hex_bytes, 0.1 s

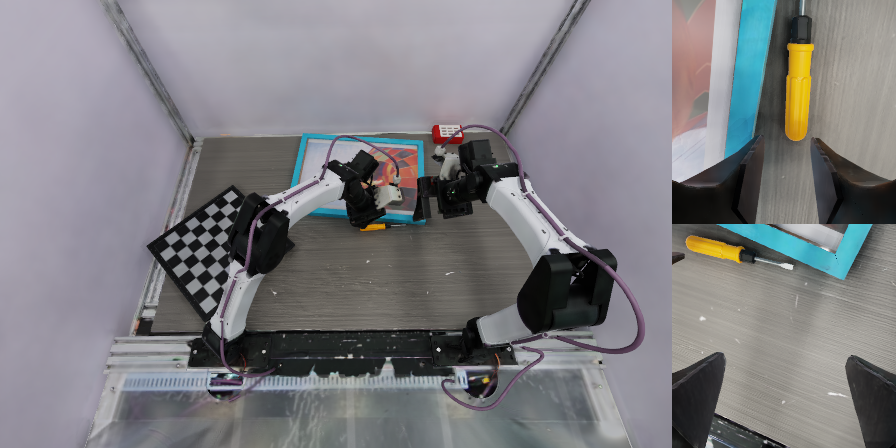R 234 719 436, -36 86 36, 93 28 24, 89. L 62 810 475, 46 89 5, 11 0 -99, 34. Camera 856, -2 87 50, 100 2 0

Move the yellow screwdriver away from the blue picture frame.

8008008008008008000008018007FC8008008009F3
